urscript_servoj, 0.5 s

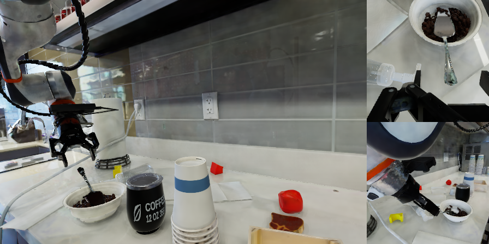R joints 35 24 28 -106 -27 89 -17, 361 -308 112, -64 0 -77, 0 100 0, 80. Camera -326 -139 283, 73 -68 -9, -68 -73 -6
servoj([0.6076, 0.4186, 0.4903, -1.8544, -0.4770, 1.5542, -0.2902])
rq_move(27)

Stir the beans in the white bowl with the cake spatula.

servoj([0.6335, 0.3766, 0.4943, -1.7484, -0.4385, 1.4123, -0.3294])
rq_move(1)
